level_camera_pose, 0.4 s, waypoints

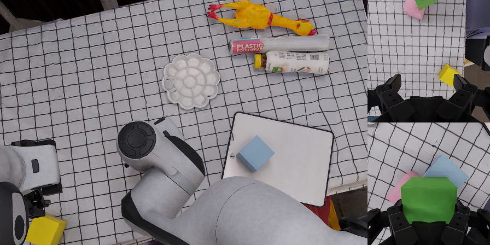R -83 977 114, 0 100 0, 59 0 -81, 65. L -290 776 51, 0 100 1, 21 1 -98, 85. Camera 1096, 0 98 22, 100 0 0
R479744278500600500559500419065 L427694263500600501521501402085

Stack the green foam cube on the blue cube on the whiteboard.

R491736280500600500561500421025
